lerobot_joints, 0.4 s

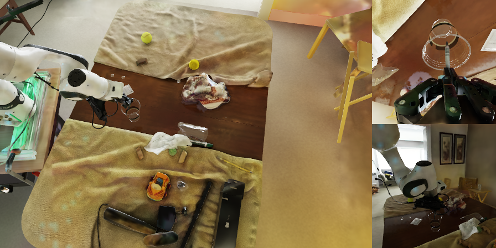R joints -68 25 56 -142 -10 175 -40, 565 -39 154, 40 24 -89, -53 85 0, 7. Camera 785 -743 1252, 3 46 -89, 100 -7 0
{"j1.pos": -68.4, "j2.pos": 25.4, "j3.pos": 56.3, "j4.pos": -141.8, "j5.pos": -9.6, "j6.pos": 175.0, "j7.pos": -39.6, "grip.pos": 7}

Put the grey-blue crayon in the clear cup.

{"j1.pos": -53.5, "j2.pos": 32.8, "j3.pos": 40.2, "j4.pos": -139.4, "j5.pos": -12.4, "j6.pos": 182.8, "j7.pos": -39.9, "grip.pos": 0}
